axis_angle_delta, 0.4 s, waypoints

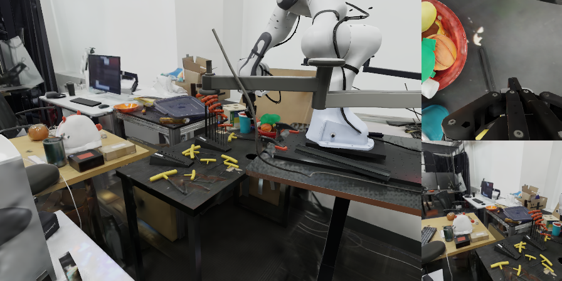R 412 -375 128, -21 1 -98, 3 100 0, 0. Camera -63 1025 594, 44 -82 -37, -88 -47 -1

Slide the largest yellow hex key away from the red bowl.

position: 0.1 -0.7 0.2; rotation: -0.38 0.16 0.91 1.3; gripper: 0.0
